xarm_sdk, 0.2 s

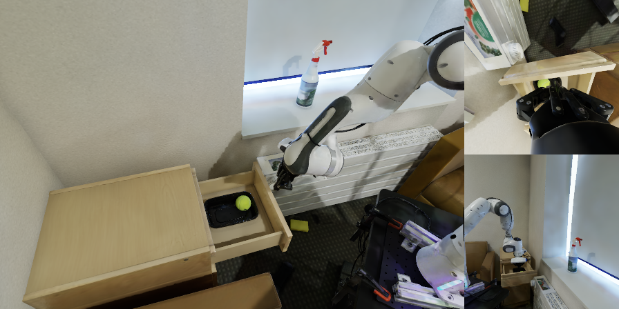R 544 -82 -5, 27 15 -95, -52 85 -1, 8. Camera 387 560 822, 35 -61 -71, -86 -51 1
arm.set_servo_cartesian([544.1, -81.6, -4.7, -179.2, 18.1, -148.4])
arm.set_gripper_position(77)

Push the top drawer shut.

arm.set_servo_cartesian([517.7, -103.9, -24.3, -185.2, 23.1, -153.9])
arm.set_gripper_position(73)
